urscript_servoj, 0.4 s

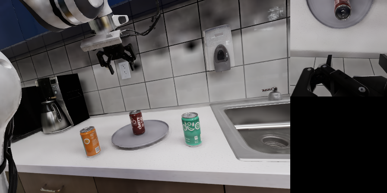R joints 8 -27 -9 -148 0 150 -9, 507 6 292, 48 6 -88, -12 99 1, 87. Camera -41 -276 275, 92 35 -17, 31 -93 -19
servoj([0.1474, -0.4776, -0.1537, -2.5897, -0.0039, 2.6193, -0.1576])
rq_move(1)

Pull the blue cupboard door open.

servoj([0.1754, -0.8046, -0.1306, -2.6275, -0.0032, 2.6049, -0.1719])
rq_move(28)
